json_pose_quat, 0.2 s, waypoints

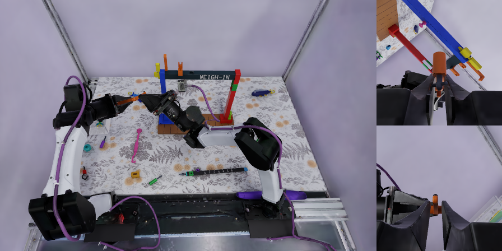R 337 171 318, 57 70 43, 75 -22 -63, 19. L 327 234 299, 73 -45 -52, 67 26 70, 12. Camera -199 42 899, 57 -4 -82, -3 -100 2
{"right": {"position": [0.337, 0.171, 0.318], "rotation": [0.625, -0.531, -0.030, -0.571], "gripper": 0.019}, "left": {"position": [0.327, 0.234, 0.299], "rotation": [0.478, 0.598, 0.635, 0.099], "gripper": 0.012}}

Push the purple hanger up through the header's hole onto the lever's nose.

{"right": {"position": [0.330, 0.162, 0.312], "gripper": 0.018}, "left": {"rotation": [0.478, 0.598, 0.636, 0.099], "gripper": 0.000}}
